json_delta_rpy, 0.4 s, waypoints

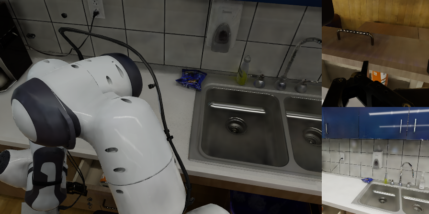R 245 382 186, 22 -29 -93, -3 95 -30, 86. Camera -115 8 1115, 67 11 -74, 16 -99 0

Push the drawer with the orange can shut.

{"arm": {"position": {"x": 8.0, "y": 8.1, "z": -91.2}, "rotation": {"roll": -12.1, "pitch": -10.9, "yaw": 3.7}}}
